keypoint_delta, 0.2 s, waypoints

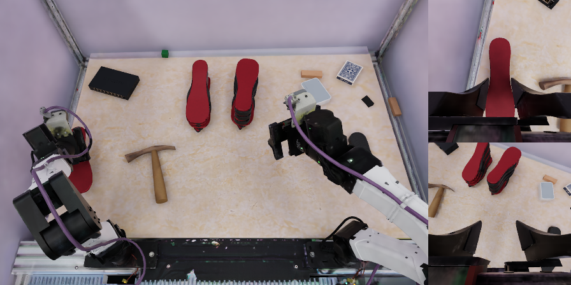R 165 760 442, -37 52 77, 91 1 42, 87. L -460 881 463, -18 69 70, 97 0 24, 55. Camera 956, -3 87 49, 100 3 0

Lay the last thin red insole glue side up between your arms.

R504504504475467493479517491 L535463492511493495562511511
